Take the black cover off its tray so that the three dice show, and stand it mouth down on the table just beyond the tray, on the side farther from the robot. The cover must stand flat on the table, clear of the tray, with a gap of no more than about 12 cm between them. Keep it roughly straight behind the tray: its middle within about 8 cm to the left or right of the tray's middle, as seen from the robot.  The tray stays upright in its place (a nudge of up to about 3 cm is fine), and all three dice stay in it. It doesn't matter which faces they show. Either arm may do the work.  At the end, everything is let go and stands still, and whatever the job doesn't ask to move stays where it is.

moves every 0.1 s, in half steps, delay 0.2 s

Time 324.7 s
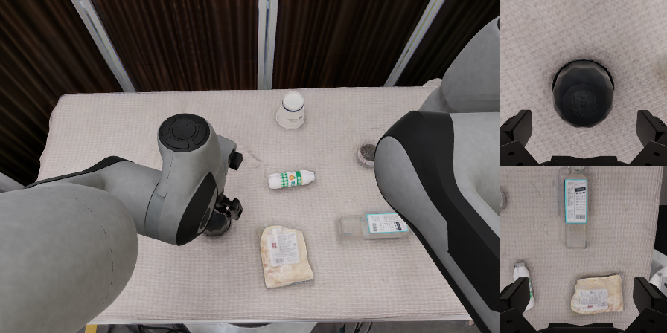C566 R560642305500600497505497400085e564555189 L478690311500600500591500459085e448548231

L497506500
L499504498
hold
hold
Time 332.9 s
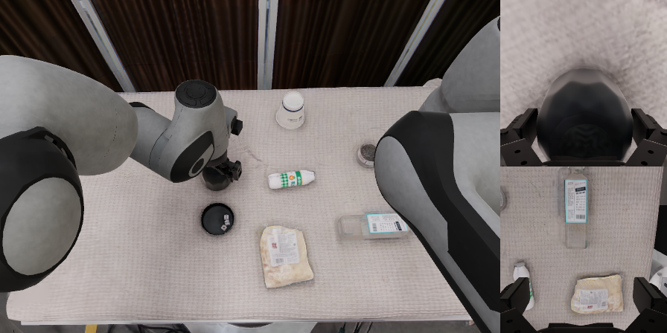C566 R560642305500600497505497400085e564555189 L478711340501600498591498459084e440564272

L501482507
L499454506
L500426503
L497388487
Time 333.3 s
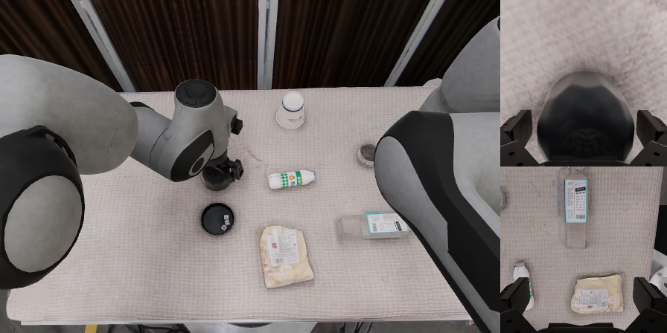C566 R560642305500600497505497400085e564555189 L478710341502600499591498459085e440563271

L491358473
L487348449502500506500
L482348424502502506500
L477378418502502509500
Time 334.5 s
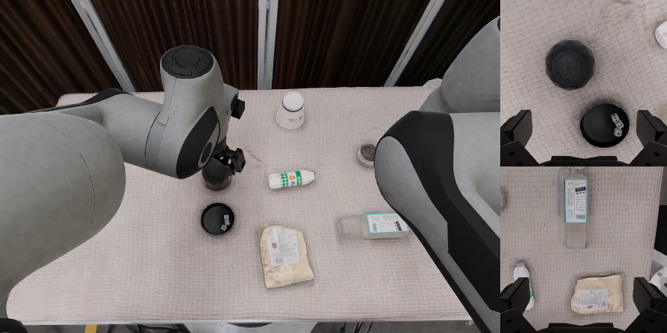C566 R560642305500600497505497400085e564555189 L479679331501600500592499460085e446549240

L491492492
L493494495
L496496498
hold
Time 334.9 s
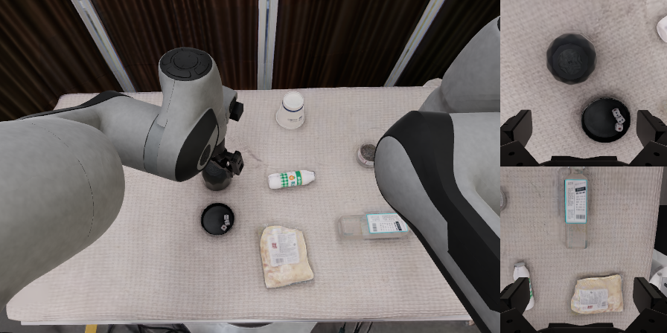C566 R560642305500600497505497400085e564555189 L478678330500600500592500460085e446549238

hold
L503502503
L503502503
L503502503
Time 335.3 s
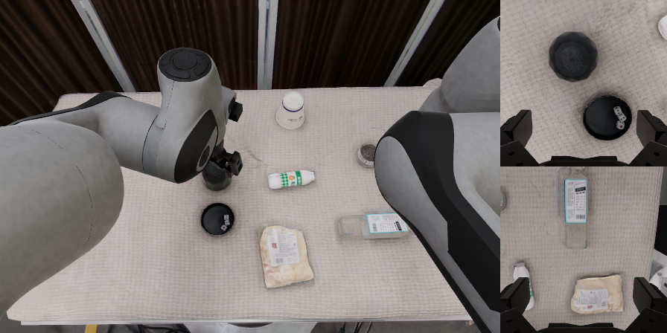C566 R560642305500600497505497400085e564555189 L478678330499600500592501460085e447549237

L503502503
L503502503
L503502503
L503502503
L503502503
L503502503
L503502503
L503502503
L503502503
L503502503
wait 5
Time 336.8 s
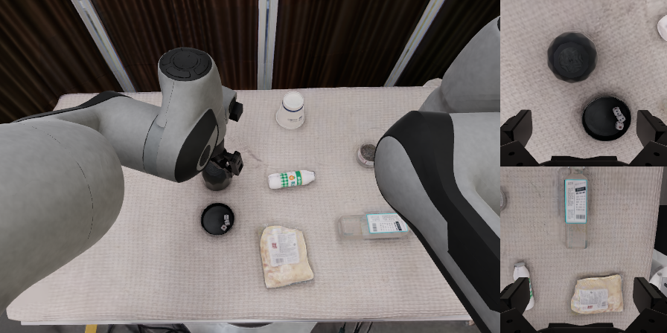C566 R560642305500600497505497400085e564555189 L478678330500600500592500460085e447549238

hold
hold
hold
hold
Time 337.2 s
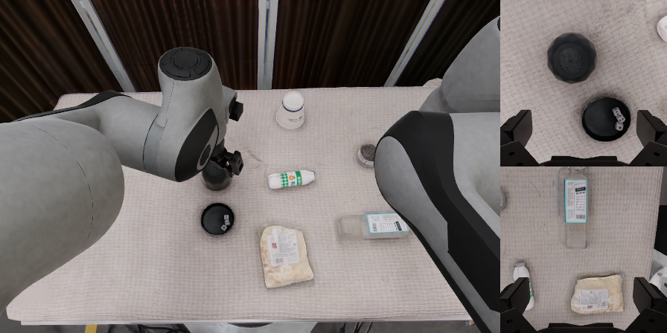C566 R560642305500600497505497400085e564555189 L478678330500600500592500460085e446549238

hold
hold
hold
hold
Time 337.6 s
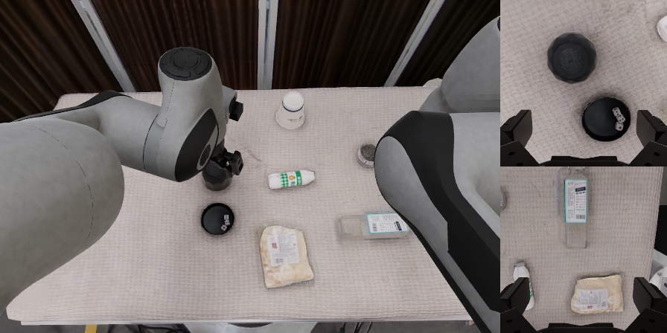C566 R560642305500600497505497400085e564555189 L478678330500600500592500460085e446549238

hold
hold
hold
hold
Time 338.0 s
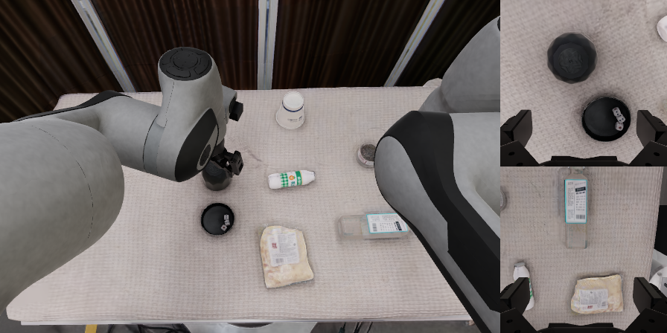C566 R560642305500600497505497400085e564555189 L478678330500600500592500460085e446549238

done
